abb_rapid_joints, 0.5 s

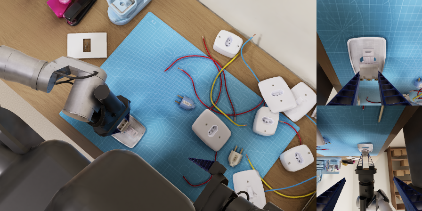R joints -23 -81 56 -127 -125 30 0, 177 -71 166, -4 81 -59, -100 -6 0, 103. L joints -21 63 -52 -134 48 70 -71, 188 150 49, 2 -21 -98, 100 5 1, 37. Camera 152 -17 1127, 14 11 -98, 64 -77 0
T_ROB_R: MoveAbsJ [-22.9,-81.2,56.4,-127.1,-125.0,29.9,-0.5], vmax, fine, tool0;
T_ROB_R: g_MoveTo 102.5;
T_ROB_L: MoveAbsJ [-21.0,63.5,-51.9,-133.9,48.0,69.6,-70.6], vmax, fine, tool0;
T_ROB_L: g_MoveTo 36.8;

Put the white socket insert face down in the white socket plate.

T_ROB_R: g_MoveTo 103.4;
T_ROB_L: MoveAbsJ [-20.2,62.6,-52.9,-132.0,46.8,68.3,-69.6], vmax, fine, tool0;
T_ROB_L: g_MoveTo 20.2;
